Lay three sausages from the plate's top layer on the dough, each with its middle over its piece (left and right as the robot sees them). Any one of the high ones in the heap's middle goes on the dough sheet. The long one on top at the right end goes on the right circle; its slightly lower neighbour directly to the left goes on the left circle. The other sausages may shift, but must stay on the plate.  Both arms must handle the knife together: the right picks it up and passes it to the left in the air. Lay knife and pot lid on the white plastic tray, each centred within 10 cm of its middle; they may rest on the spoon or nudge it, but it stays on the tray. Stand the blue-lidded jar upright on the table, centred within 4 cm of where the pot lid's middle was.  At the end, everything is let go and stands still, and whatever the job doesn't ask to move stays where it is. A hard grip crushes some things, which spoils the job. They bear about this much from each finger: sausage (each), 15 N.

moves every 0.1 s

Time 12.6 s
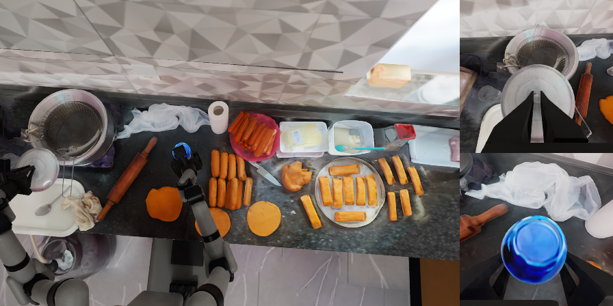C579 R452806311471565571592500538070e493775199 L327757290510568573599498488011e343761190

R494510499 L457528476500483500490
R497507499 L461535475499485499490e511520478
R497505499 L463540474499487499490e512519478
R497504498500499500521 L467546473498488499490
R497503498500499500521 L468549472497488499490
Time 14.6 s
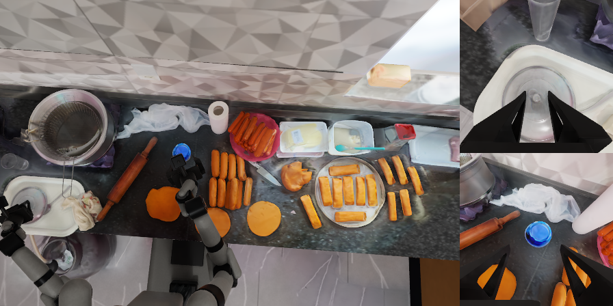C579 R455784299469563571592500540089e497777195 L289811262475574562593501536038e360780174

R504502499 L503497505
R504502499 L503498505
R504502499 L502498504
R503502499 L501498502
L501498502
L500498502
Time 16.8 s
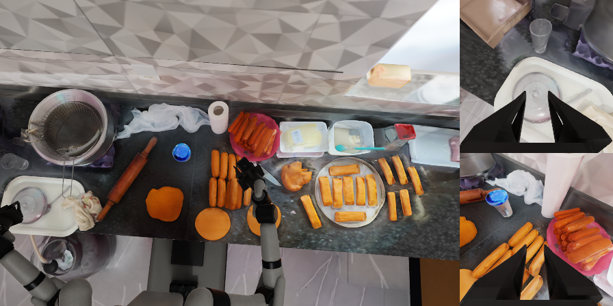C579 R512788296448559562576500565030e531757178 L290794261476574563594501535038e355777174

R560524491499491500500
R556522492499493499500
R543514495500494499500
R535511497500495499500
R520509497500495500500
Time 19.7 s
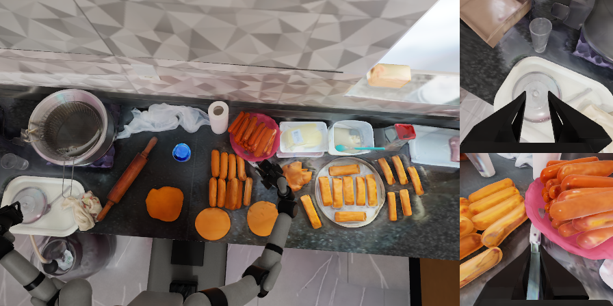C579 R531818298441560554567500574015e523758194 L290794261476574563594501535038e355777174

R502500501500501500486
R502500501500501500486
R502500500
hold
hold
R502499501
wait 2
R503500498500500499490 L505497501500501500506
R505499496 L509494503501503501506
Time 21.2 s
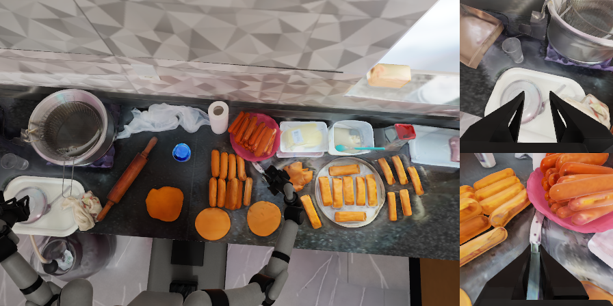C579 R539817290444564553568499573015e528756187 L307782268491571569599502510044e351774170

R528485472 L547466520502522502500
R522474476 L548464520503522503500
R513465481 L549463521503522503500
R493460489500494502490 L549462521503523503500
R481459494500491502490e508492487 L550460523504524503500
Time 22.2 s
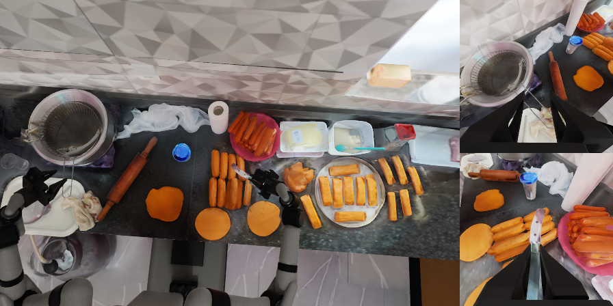C579 R517789284426558534543502590015e535750178 L360754284549565558573505432044e336756180

R430471510503481506490 L550487508502527495500
R431472509503482505490 L549489506502527495500
R431473508502483503490 L547489505502527494500
R431473506502484501490 L543489505503525494500
R431471504502486500490 L538490505503522495500
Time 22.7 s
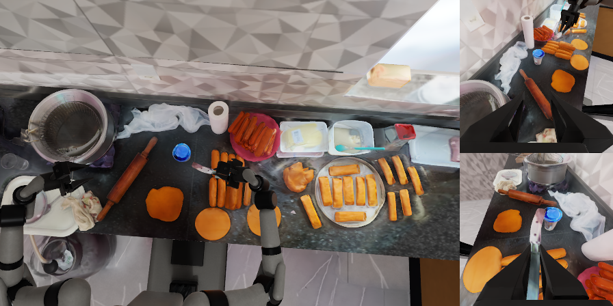C579 R482778288416553514517501599015e529750190 L385751286577558527534500406044e334748189

R431471503501487499490 L532490504502517496500e497479519
R431472503501487498490 L526490504502514497500e498480518
R430472503502488497490 L516491505503509499500
R430470502502488498490 L510493505502506499500
R429470501502487498490 L504495504502503499500
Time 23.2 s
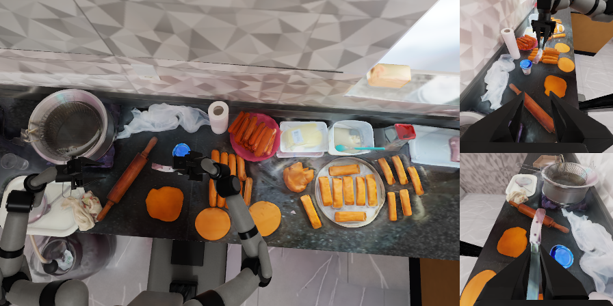C579 R448767289418557498497500600015e520747205 L396749286584553511514499401044e333742195

R430471502501488498490 L500497504
R439475501501489498490 L499499503
R446478501501490498490 L499499502
R462484500500493498490 L499499502
R474489498499495499490 L499499503
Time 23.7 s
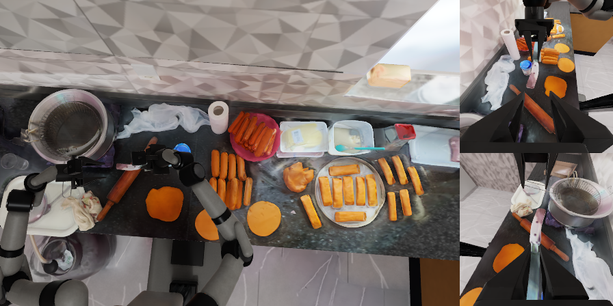C579 R422757291421560487483499598015e506741219 L396749286584553511513500401044e333742196

R488494498499497500490e495490506 L499499502
R497500498e500492502 L499499501
hold
hold
hold
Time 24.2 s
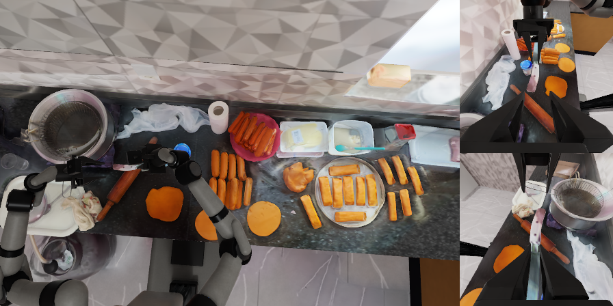C579 R420757290422560485482500598015e505739220 L396749286584553512514500401044e334742196

R499499498
hold
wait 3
L504502502
L508505502500501500500
L516510504500503500500
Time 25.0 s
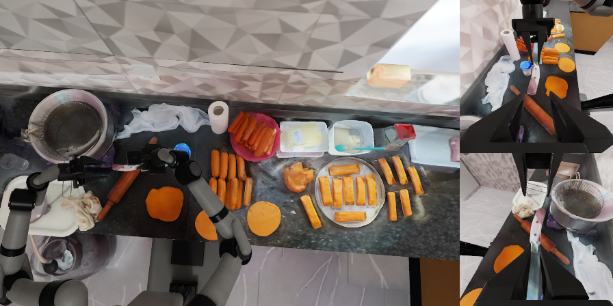C579 R420757290422560485481500598015e505739220 L398750287584553510512500401044e334742197

L520514507500503500500
L523513508500503500500
L523511508501503500500
L517507506
L511504505500501499500
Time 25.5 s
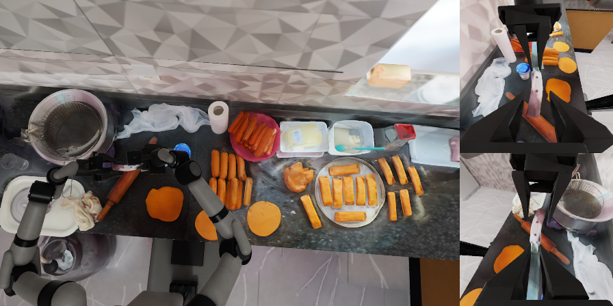C579 R420757290422560485481500598015e505739220 L408757290584553506507500400044e338744202

L505502503500501500460
L502500501500501500460
L501500500500500500471
L501501500500500500477
L501501500500500500477
L500501500500500500477
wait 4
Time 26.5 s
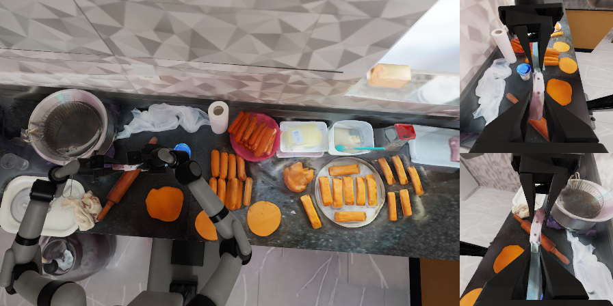C579 R420757290422560485481500598015e505739220 L409757290584553505506501400024e338744203

R500500500500500500531
R500500500500500500531
R500499500500500500525
R500500500500500500506 L500499501500499500478
L500499501500499500478
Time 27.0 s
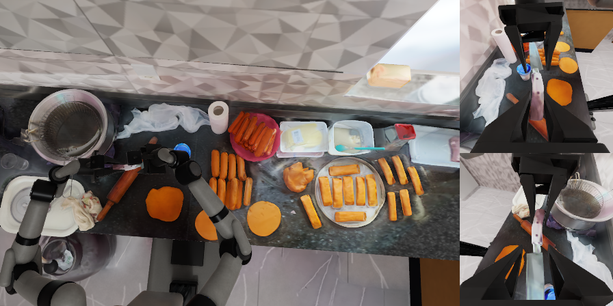C579 R420757290422560485481500598044e505739220 L409757290584553506506501400022e338744203

L500499500500500500478
L500500499
R503497501
R506494502
R512489502 L495500497499498499490
R518484505 L490500494500497497490
R526484507500505499500e516485495 L481501488500493495490
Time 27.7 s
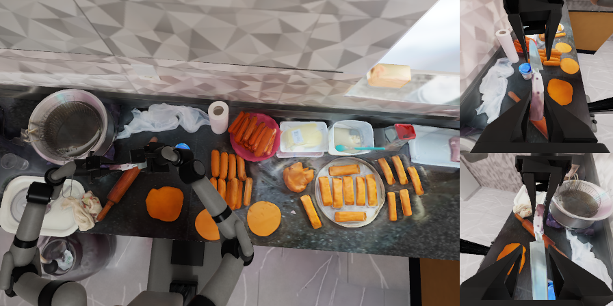C579 R425753291421560485481501598044e507737219 L406756290585551510511502401022e338746199

R530486507500508500500e520485492 L476503482499491494490
R538492511500513499493 L467506476499487492490
R541496512498517499493 L460508472499484490490
R545506512497523500500 L452511467498481487490
R546514512496526500500 L449510464498479484490
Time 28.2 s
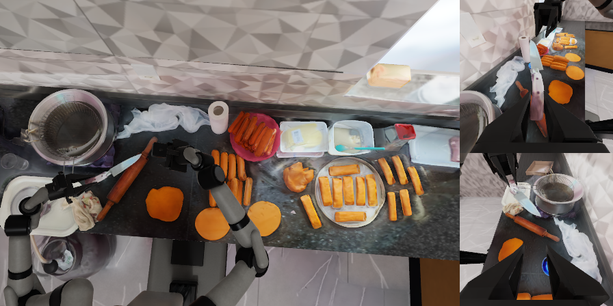C579 R443750296420560507510503599037e518735213 L384754278586536537539502408022e339761175

R546521511495529500500 L449509462499479484490
R546521512496531500500 L449506462500479484490
R546522511496530499500 L446502464501478484490
R545524511495530500500 L446501464501478483490e535517458
R545522511496531500500e492536488 L448505466500479486490e532511465
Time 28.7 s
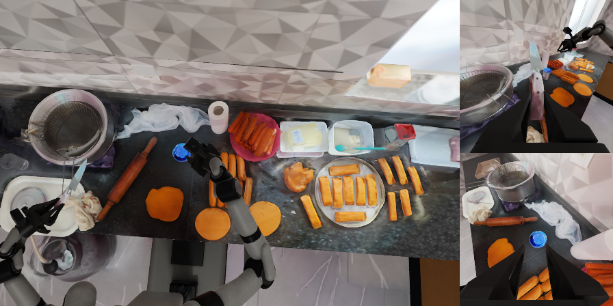C579 R468759303435562544562509578037e522746204 L356754260571513569570489429022e356776151

R543522510496530500500e485539491 L447510469499479489490
R539522509497529501500 L452519472497480493490
R543522510497529501500 L457526475496481496490
R546522509498529501500 L462538480492482502490
R546521508499529501500 L464546484490482506490e521506490
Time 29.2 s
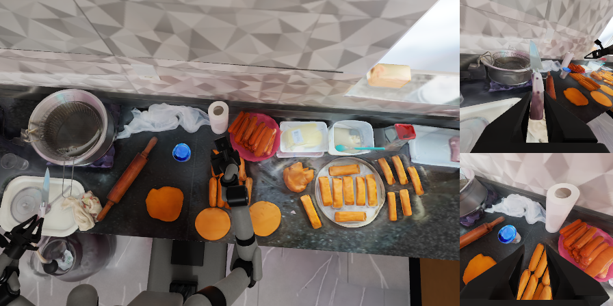C579 R491770309466564569593512535037e512763201 L334767248545517588589481458022e368778140

R548523507499530500500 L470553488487484510490e520506492
R548523506499530500500 L475559491486485512490
R551523505500530501500e469516504 L479558493486486513490
R552524504500531501500e469512506 L482557492487488512490
R548522504500528500500 L485550493489491510490e514507501
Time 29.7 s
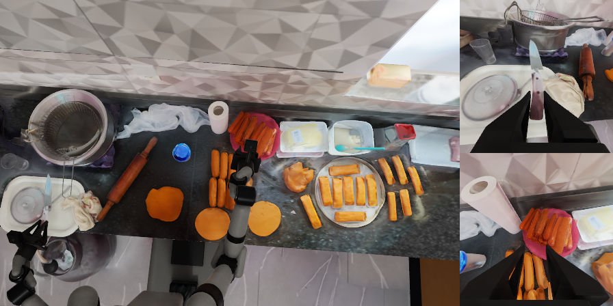C579 R518780312507564576598511482037e497772203 L321796244515545588599494486022e374780137

R539519505500525500500 L487546494491492508490e515509506
R534515504501521500500 L490535498495494505490
R528511503501516500500 L493527500497496505490
R520505503501511500500e477494514 L494518500499498503490
R516503502500509499500e476494514 L498514500e511508510
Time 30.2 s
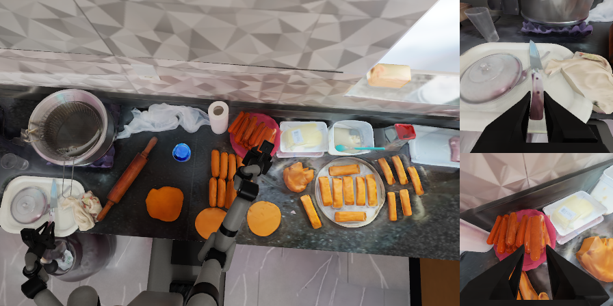C579 R535787312532564570588508452037e486772208 L317813242505553585600500494022e378782138

R502501504501503501500 L499509500e514509512
R498500502 L501504503
L500501502500500501524
Re491498504 L500500501500500501524
Re491498504 L501500501500500500520e507504507
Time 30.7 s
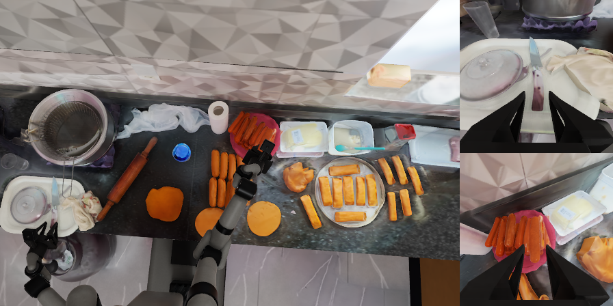C579 R535788313532564570587509452037e482771210 L317815242504553584600501495043e381784141

L501500501e507504507
L501498502
R503500499 L500498502
R502500499
hold
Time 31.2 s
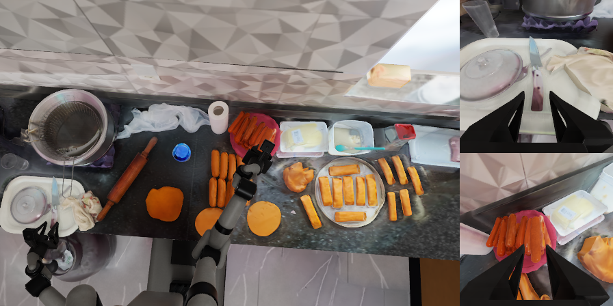C579 R535788313532564570587510452037e481771210 L317815243504553585600500495044e383785142

hold
hold
hold
hold
hold
R501504503 L500496499
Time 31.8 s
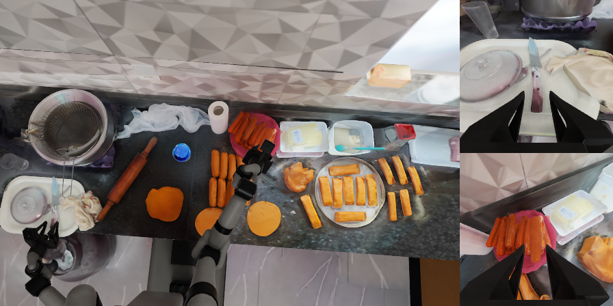C579 R535788313532564570587510452037e481770211 L317815243505553585600500494044e383785143

R502509506 L500491498
R504519512 L499481497
R505527515 L500475496e506502505
R505527514 L501472496e507503507
R505523512e500490509 L501472497
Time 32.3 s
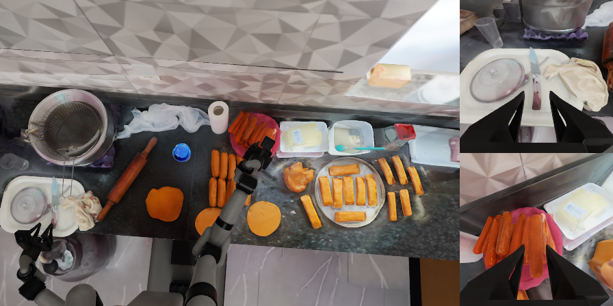C579 R537799319532564570587510452037e482768213 L317804241505553584600500494044e384786144

R504517509e498492508 L499480497
R500513507 L500487499
R496509506500499501495 L502494500
R498506503500499500495 L502496502e505503507
R500504501500500500495 L501498501e505503507
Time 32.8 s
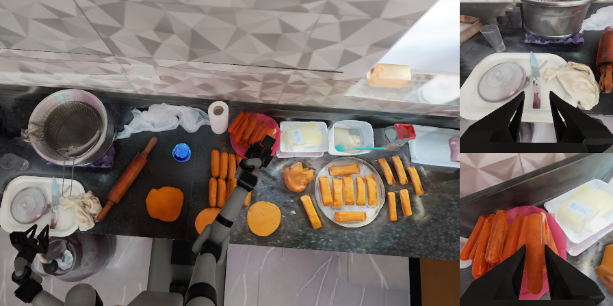C579 R538803321532563571587510452032e482766215 L317799241505553584600500494044e384786145

R500503500500500500495
R500503499499500500495
R500502499499500500495
R500502500500500500495
R500503500500500500495
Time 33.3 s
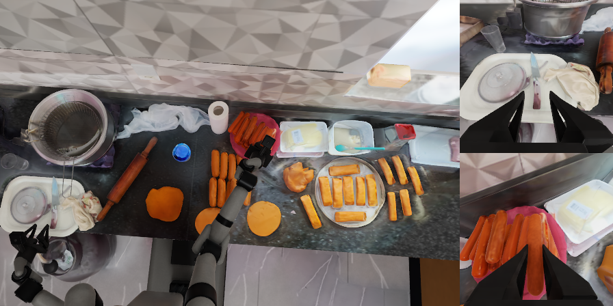C579 R538803321532563571587510452024e482765215 L317799241505553585600500494044e385786146

R500502499
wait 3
R500497500
R500495500
R499487498
R498479496
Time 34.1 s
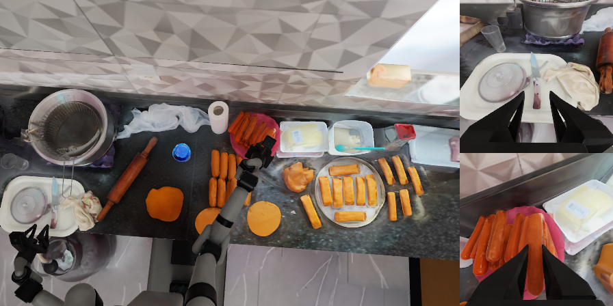C579 R538801320532564570587510451023e482766215 L317799241505553585600500495044e385786146

R495473494 Le505503506
R490472491 Le506503508
R492477492
R494486494
R496496496e493500501
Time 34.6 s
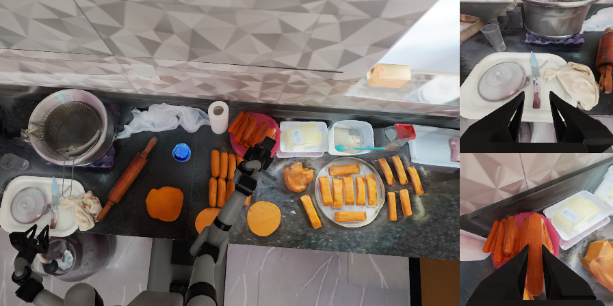C579 R536790317532563571587510452023e480768213 L317799240505553585600500495044e386787147

R497498499
R496498502
hold
hold
hold
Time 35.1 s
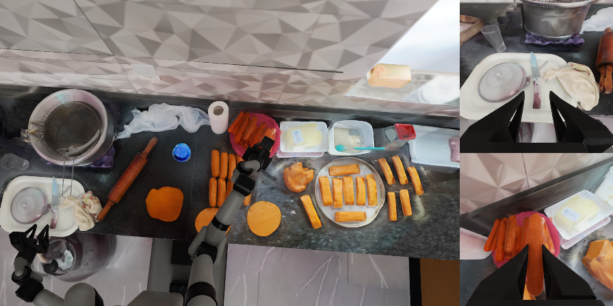C579 R535790317532563571587510452023e479769212 L317799241505553585600500495044e386787148

R501499494500497500500
R502499489501494499500
R503501477501489497500
R502505468501484497500
R505506456501478495500
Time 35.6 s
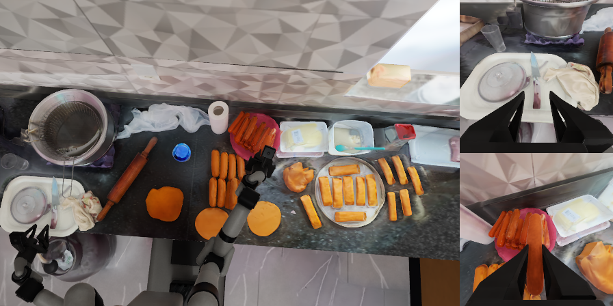C579 R535788307519560578595509470023e487776200 L317799241505553585600500495044e386787148

R506507448501474494500
R506509441501472494500
R508512438500472494500
R505516437499472494500
R500519438498471495500
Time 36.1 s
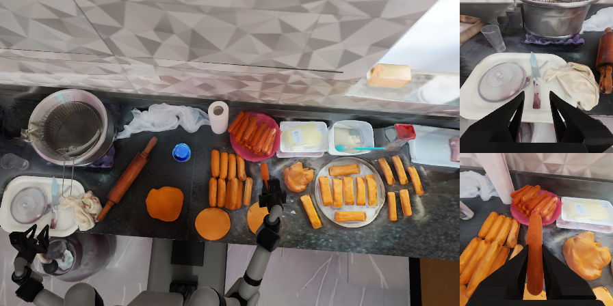C579 R537792278483557580598501520023e506782165 L317799241505553585600500495044e386787148

R500525436496472496500
R500529435495473497500
R499532442495477498500
R500535448495481499500
R499531462497485500500
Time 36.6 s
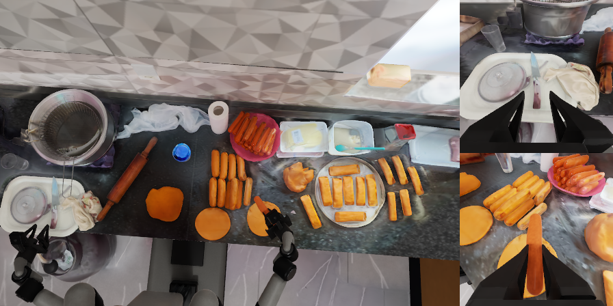C579 R537804251456563564582499557023e510778143 L317799241505553585600500495044e386787148

R502528472498490499500
R500522486499494500500
R499519494
R498514499
R499510500
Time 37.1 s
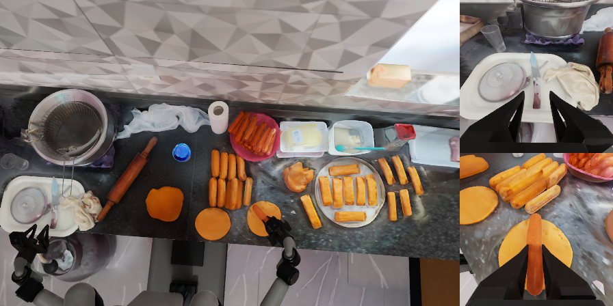C579 R537814243450564559576500565023e509777139 L317799241505553585600500495044e386787148

R500506500500500499515
R499502501500500499515
R499501501500500500509
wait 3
R500497501
R500492501
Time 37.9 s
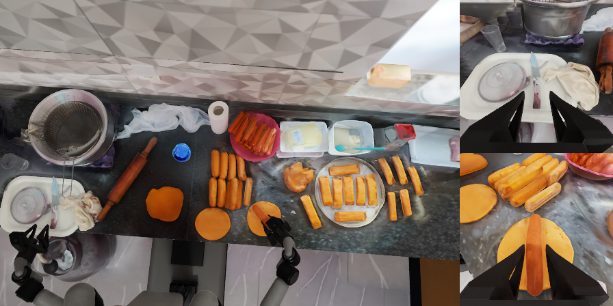C579 R538816243450564559576500565037e509777139 L317799241505553585600500495044e386787148

R499484504501501500500
R500478507501502499500
R498473517502506500500
R497470526503510500500
R496466538505515500500
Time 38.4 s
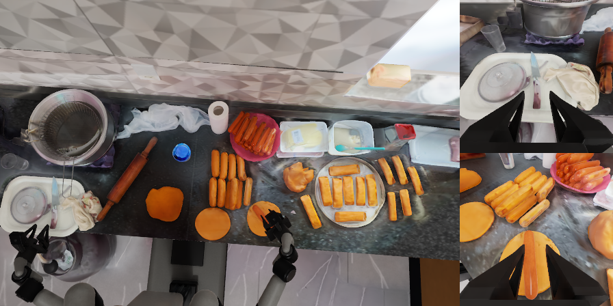C579 R537806249456564563582499558037e509777141 L317799241505553585600500495044e386787148

R495466545505519500500
R491471554505522501500
R492475558504525501500
R491480558503527502500
R493481557502527503500
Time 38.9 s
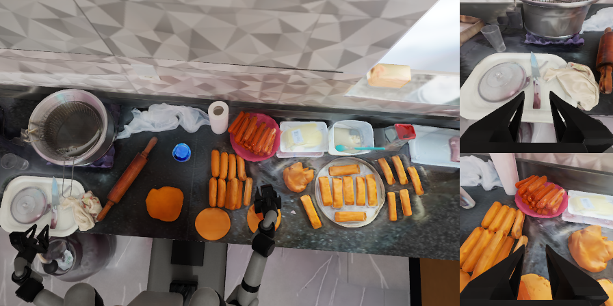C579 R533794278490560579599499514037e503783164 L317799241505553585600500495044e386787148

R492485555500528505500e473503567
R493490553499529506500
R491495546498526507500
R490497541498524508500
R492498533498519506500
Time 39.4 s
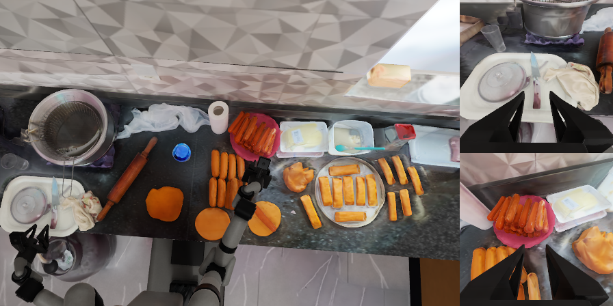C579 R531792299521563575595506468037e486781194 L317799241505553585600500495044e386787148

R489498529499514506500
R493498520499510504500
R495498514500508503500
R500498507500505501500
R501501502
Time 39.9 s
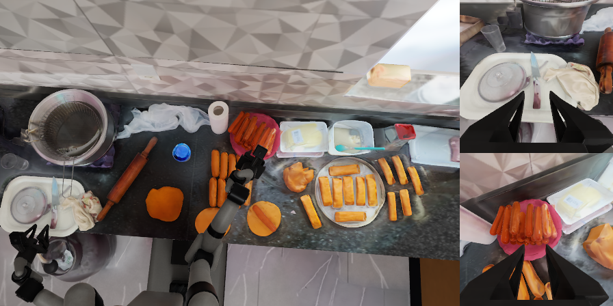C579 R527792308529566569588511453037e475774207 L317799241505553585600500495044e386787148

R502501499
R502501499
R502501499
R502501499
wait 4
R502506502
